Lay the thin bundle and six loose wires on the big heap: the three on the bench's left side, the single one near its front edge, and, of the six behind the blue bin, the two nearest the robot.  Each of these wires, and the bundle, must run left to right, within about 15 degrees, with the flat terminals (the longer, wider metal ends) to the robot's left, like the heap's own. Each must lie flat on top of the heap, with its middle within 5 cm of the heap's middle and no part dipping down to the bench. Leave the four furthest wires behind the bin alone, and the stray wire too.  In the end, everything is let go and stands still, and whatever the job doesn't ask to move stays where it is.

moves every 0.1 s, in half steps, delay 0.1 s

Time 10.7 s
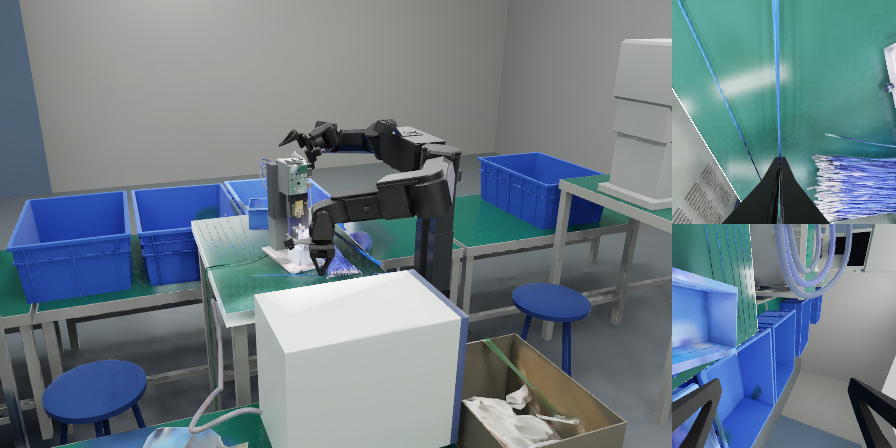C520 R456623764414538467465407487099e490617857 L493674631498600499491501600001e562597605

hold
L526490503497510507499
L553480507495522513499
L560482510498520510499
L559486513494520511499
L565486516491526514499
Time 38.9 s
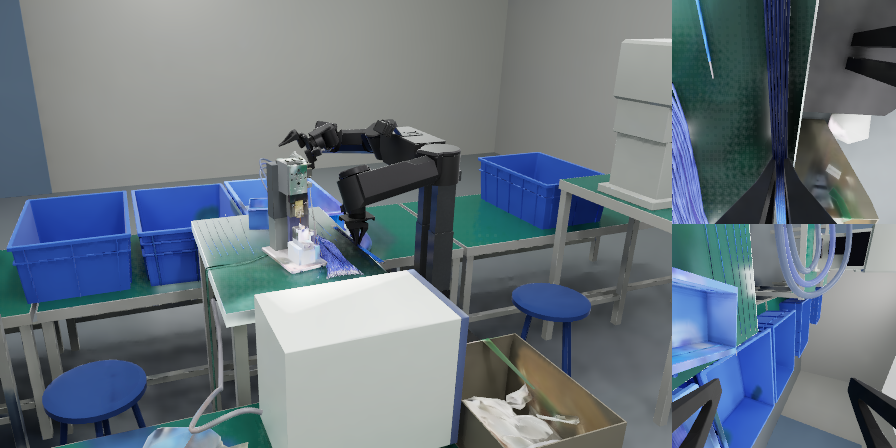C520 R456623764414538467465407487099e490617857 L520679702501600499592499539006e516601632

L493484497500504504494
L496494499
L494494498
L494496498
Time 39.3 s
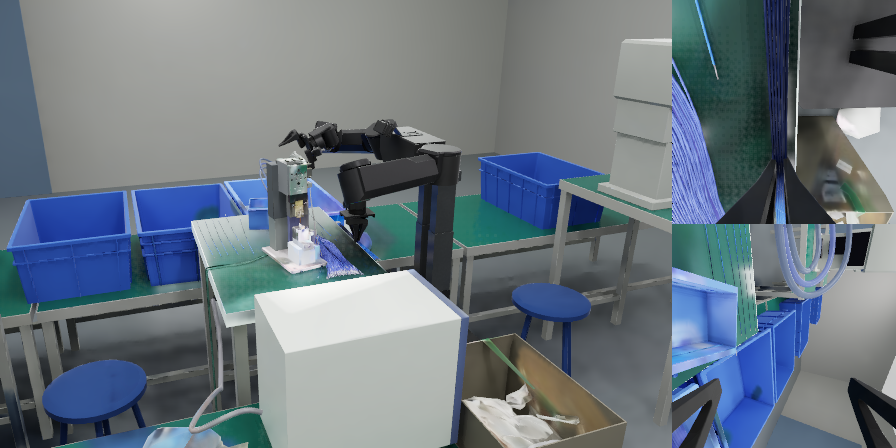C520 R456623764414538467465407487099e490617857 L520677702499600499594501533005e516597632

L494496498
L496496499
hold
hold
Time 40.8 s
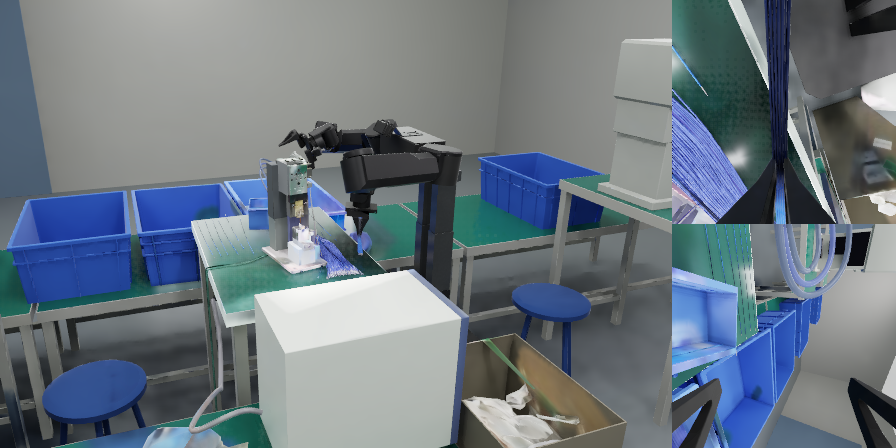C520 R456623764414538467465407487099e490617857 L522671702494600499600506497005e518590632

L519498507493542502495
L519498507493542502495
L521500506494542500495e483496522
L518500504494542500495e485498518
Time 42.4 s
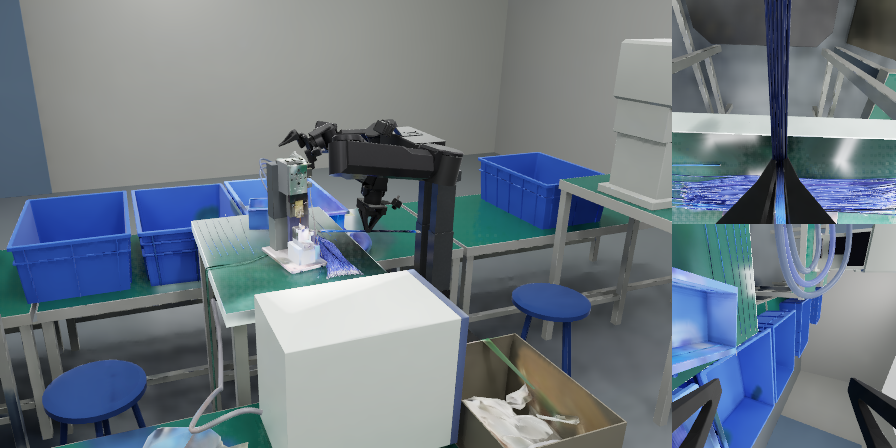C520 R456623764414538467465407487099e490617857 L528668702486599495535500406005e511583644

L483502500494540500495e489530502
L480506508497538497495
L483506504495536496495
L478506502496536499495
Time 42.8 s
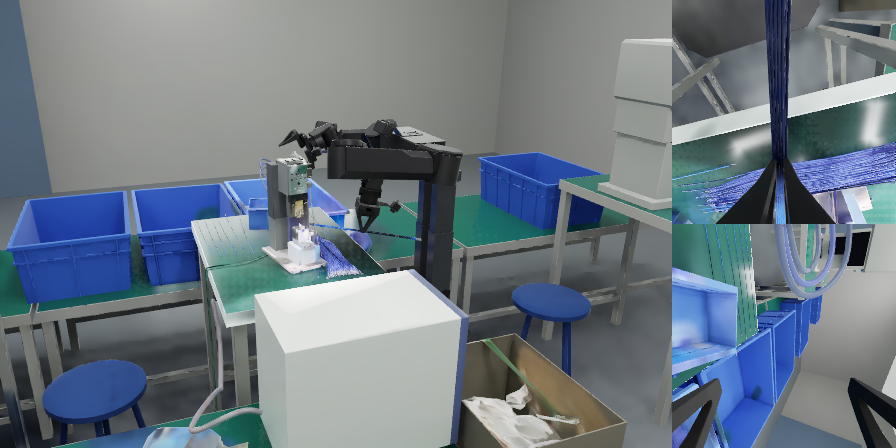C520 R456623764414538467465407487099e490617857 L524668700483598493510495401005e510585644

L480508501495538496495
L480510503496536494495
L478508502497536497495
L491494490493540497495
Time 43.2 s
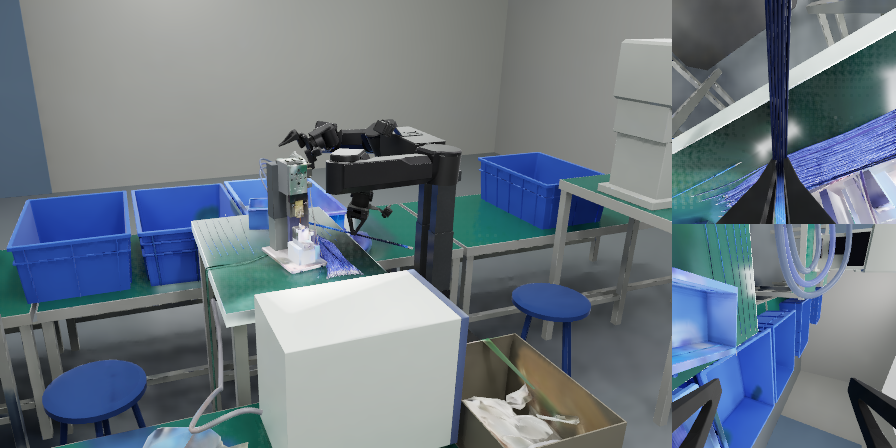C520 R456623764414538467465407487099e490617857 L516670699481598494481490402005e510591642

L497496484490546498495e522368538
L502504460479542494495e528356551
L479502454477538500495
L484512468483534494495
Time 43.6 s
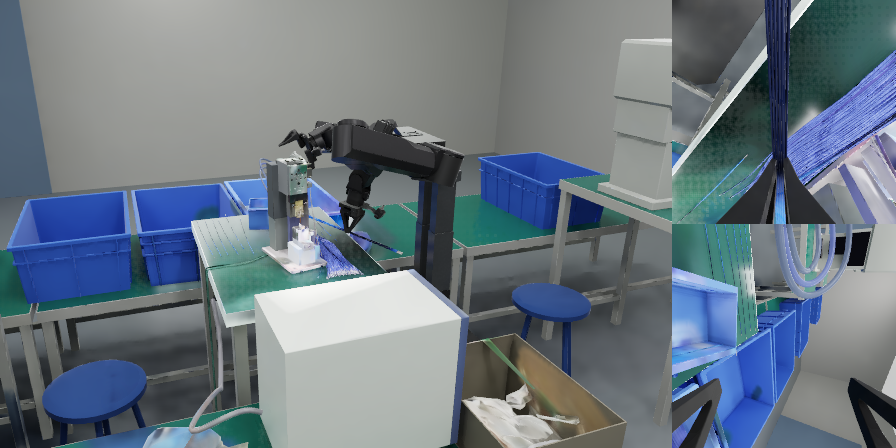C520 R456623764414538467465407487099e490617857 L512667698478597497452487414005e514572647

L478514468482534497495
L470508472483534500495
L470510472482534497495e506502489
L467514473483534500495e506538449
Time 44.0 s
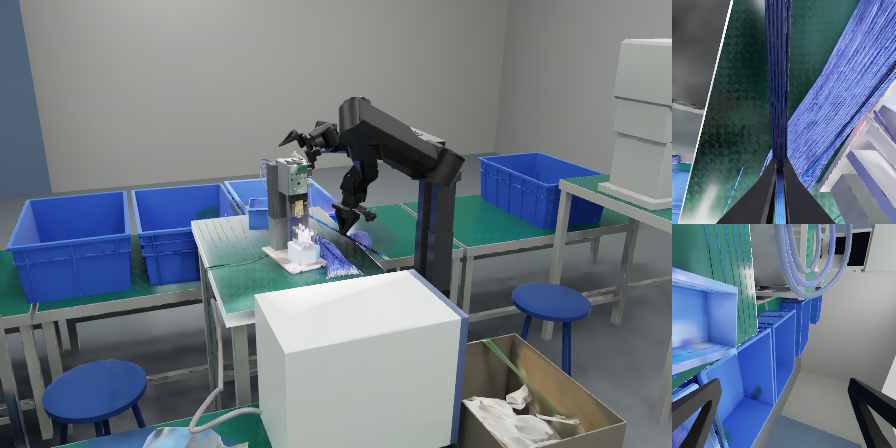C520 R456623764414538467465407487099e490617857 L508668696478597497432482429005e517561653

L478526479491524495495
L485530484494522493495
L482522485493518497495e499536468
L488524485495510496495
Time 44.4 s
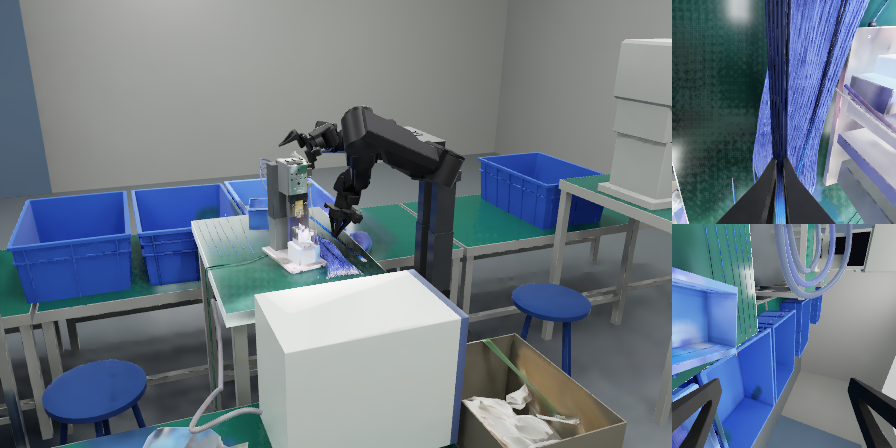C520 R456623764414538467465407487099e490617857 L501669692474596492416474453005e519567645

L494524493497510497495
L489520494494512498495e494534481
L495524492494510493495e496542475
L495526496500508496495
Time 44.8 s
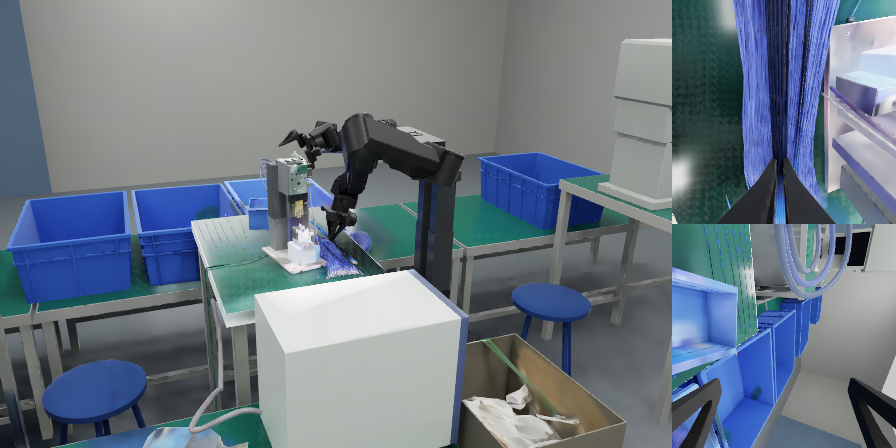C520 R456623764414538467465407487099e490617857 L499672690474596491412473462005e519571641

L491516497498510499495
L497514497e499526485
L498510495e499526485
L504514501
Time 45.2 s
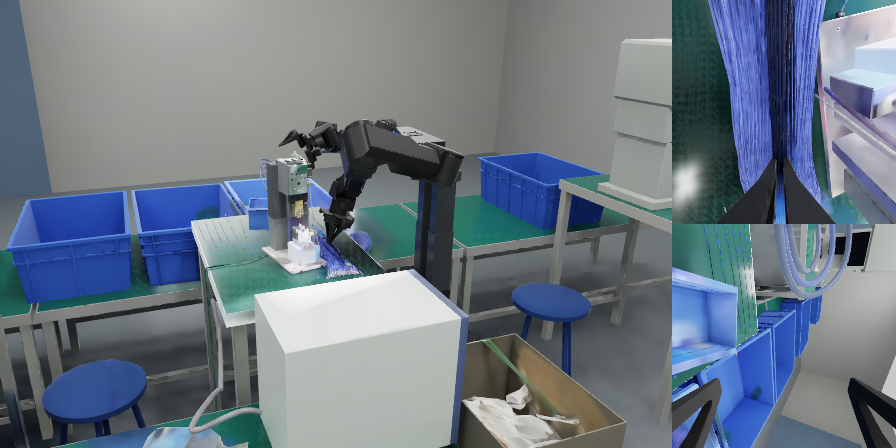C520 R456623764414538467465407487099e490617857 L497673690474596491410472468005e519574638

L504508501
L504508501
L503508503
L503508503
L501506503
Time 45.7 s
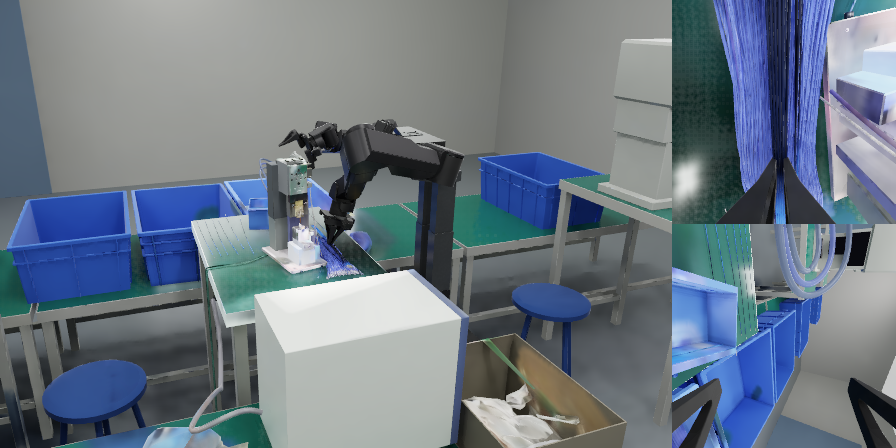C520 R456623764414538467465407487099e490617857 L498674690475596491410473467005e520576637

hold
hold
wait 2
R480524501510498497460 L500498500500500500514
R461546501520496492460 L500494500500500500510
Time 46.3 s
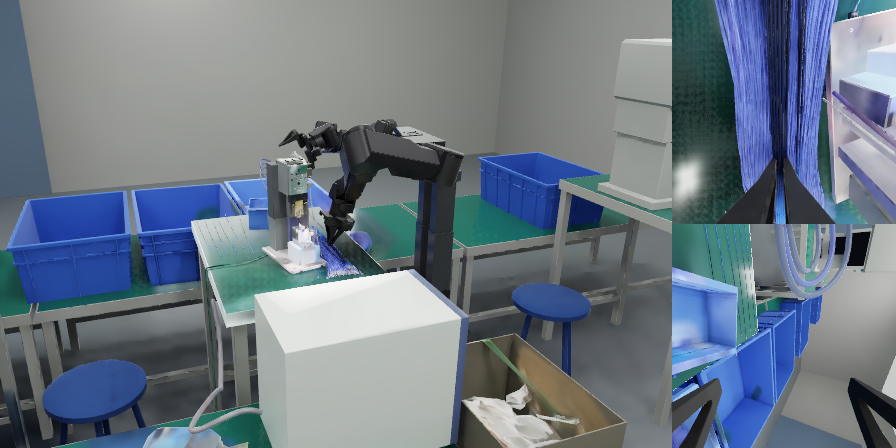C520 R456623763414538466465407485092e490617857 L498675690475596491410474467006e520577636

R449560506523498489467 L500494500500500500507e512526474
R447562506521496489488 L500486500e518532464
R448566502523496485500 L502488501
R446564501520496486500 L500482496
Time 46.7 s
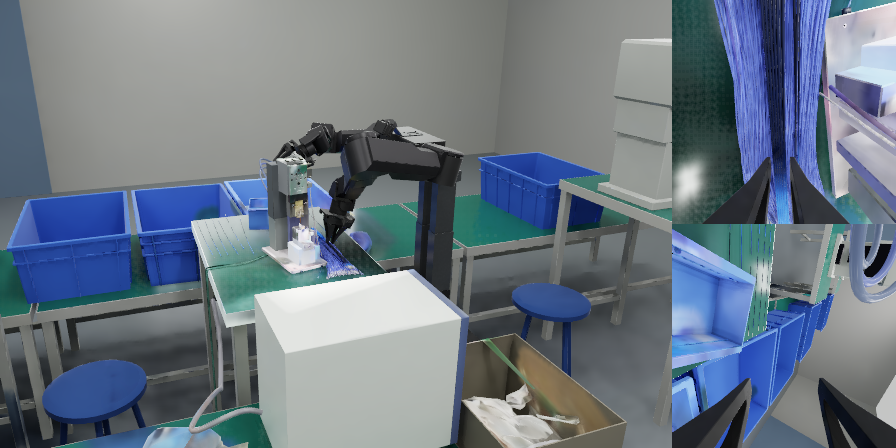C520 R448632764417547469462413469052e489617857 L498673690475596491409473468015e521581633

R443560494516494485500e476502478 L511476487499496504500e528518466
R441560497518496481500e475502476 L523472479499492508500e542526450
R436550495518496485500 L539480482507492505500
R431536485512498485500 L544484478502496501500
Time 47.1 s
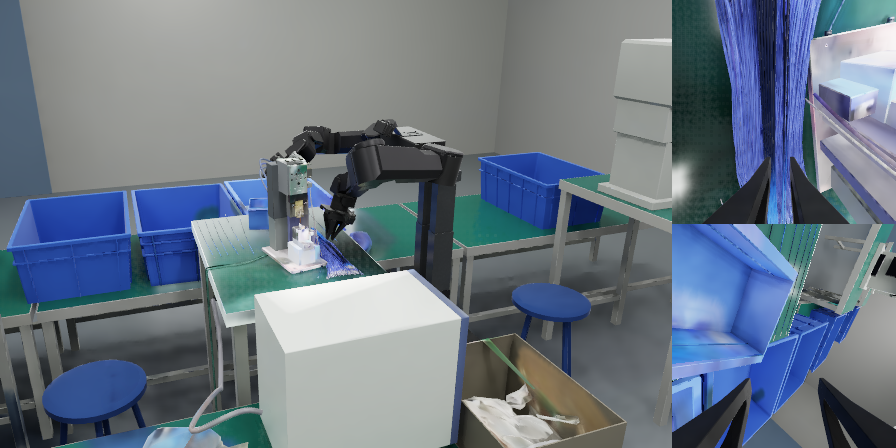C520 R438645764425560472455423455052e485618853 L499669687472595489412470464015e527583627

R431536485510500478500 L533476469500496504500e557508455
R430532482508500478500 L529474462502494505500e568510449
R427528479507504475500 L529472457504490506500
R428528475507508470500 L535476451503492503500
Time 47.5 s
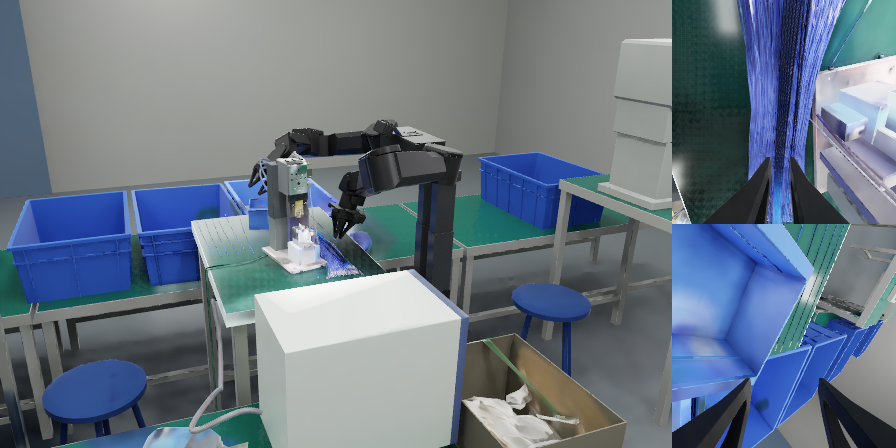C520 R428652762434570475448432448052e479619847 L504666682470595489414468460015e535585620

R441518474504508478500 L525476460500494504500
R451516471502510477500 L523470451502490507500e592502460
R459520468503512469500 L530472447502492505500e610508458
R455516454506516468500 L533466433504486508500
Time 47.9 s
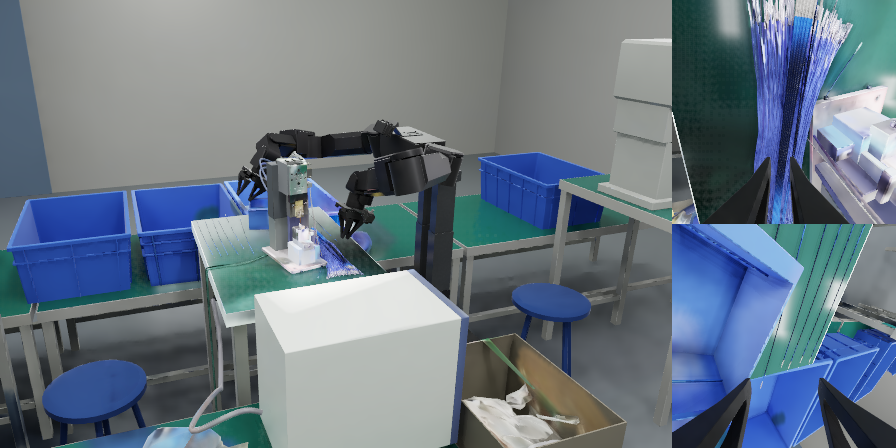C520 R419657758448583480434446448052e471618836 L510663674471595488415468457015e548585613

R465518444506518468500 L531462435502488507500
R473514445505520470500 L527460438503488510500
R479512447505522470500 L529466434504486508500
R484512445507522470500 L529468434504486508500
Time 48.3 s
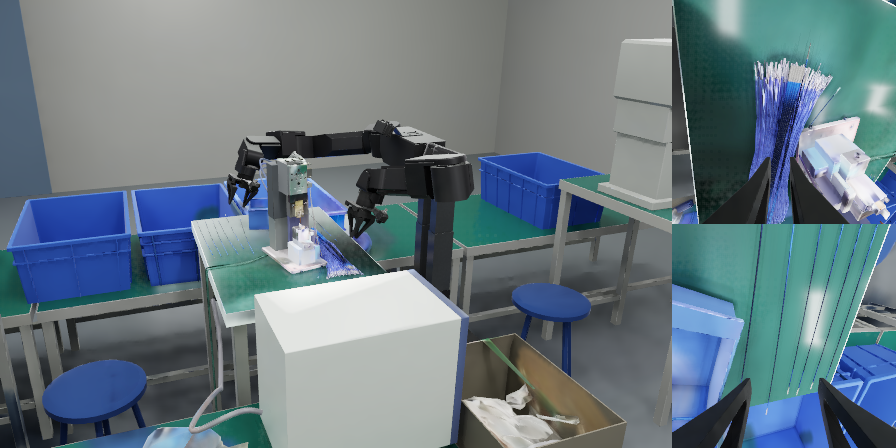C520 R414661748467594487418465454052e462615820 L516657661468594488420467450015e574587606

R490514441509522471500e475450401 L525466433504484508500e626536500
R490508464506514485500e486450435 L514476456502488505500
R492506480510514491500 L508478462502488507500
R503512482507516486500 L516482463501494503500
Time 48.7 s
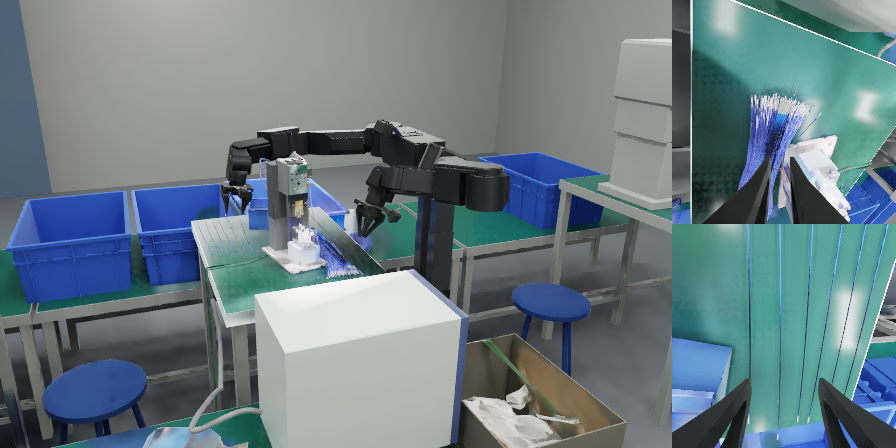C520 R414665736486599494407485465052e458607802 L522652650466593487425465444015e597593605

R505520476507514486500 L518478458504490506500
R509510471501506492500e496468458 L505480470502490507500
R509512486502504494500e499462474 L504482478500494506500
R505504508509506499500 L505482481500496504500
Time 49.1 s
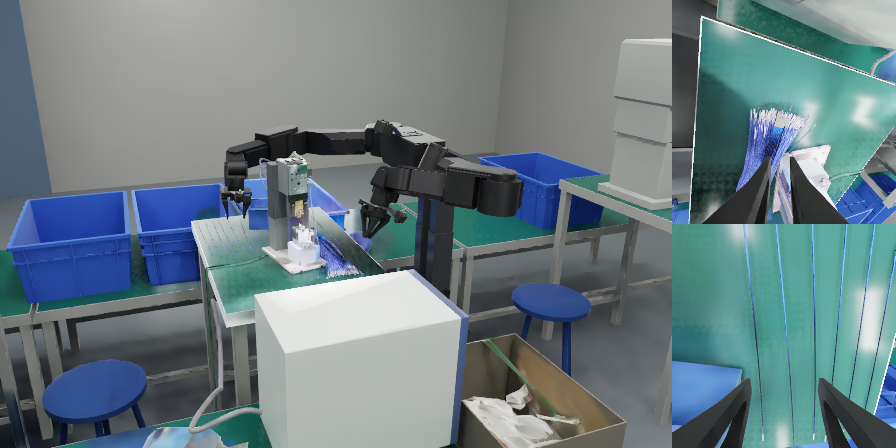C520 R416668733495600496404494473052e457605796 L525650644467593487427466441015e606596606

R510504497503506497500 L507482477502492505500
R515508495501502496500 L503484480502494505500
R515508495501502496500e501476485 L504486482502496505500
R517510496502502494500e502472484 L504484482500496504500
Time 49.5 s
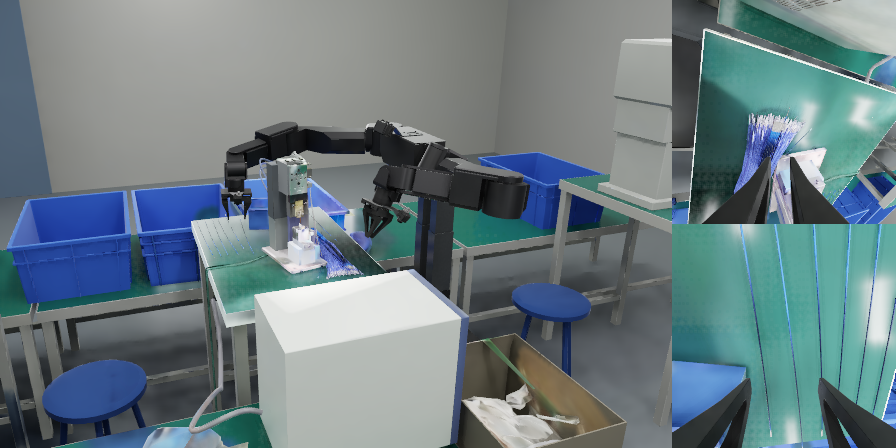C520 R417670733497600498402497478052e457602795 L527649641466593487428466439015e610598607

R510506502509500499500 L504486482500494504500
R516508491503500497500 L504486484502496507500
R517508489 L502488488500496504500
R517508489e500486487 L498490493
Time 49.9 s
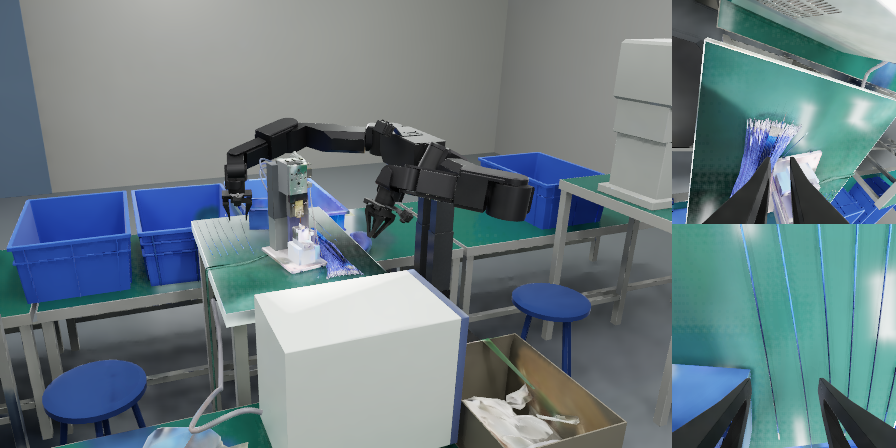C520 R418670734499600500402499482052e457599794 L528648638466593486429465438015e613599608

R512504492e500486487 L496490500
R512506496504496500500 L496490500
R512504490 L497490501
R512504490 L497490501
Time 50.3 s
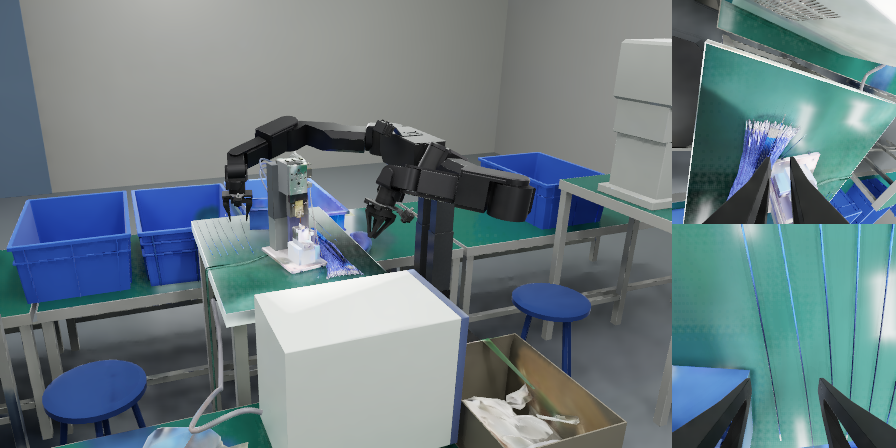C520 R418671734499600500402499482052e457598793 L528648638466593486430465437015e614600608

R510502491 L497494501
R507502494
hold
hold
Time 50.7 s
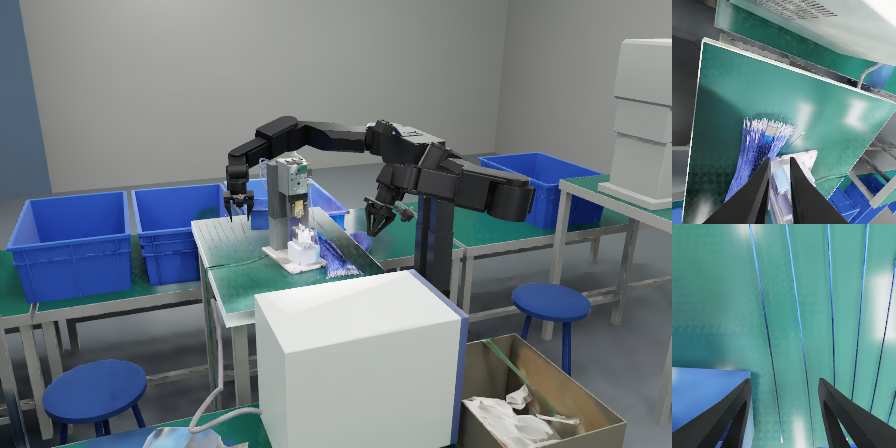C520 R419671733499600500402499480052e457598792 L528647638465593486431464437015e614600608

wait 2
R496498488
R495496474
R499512461
R503524463
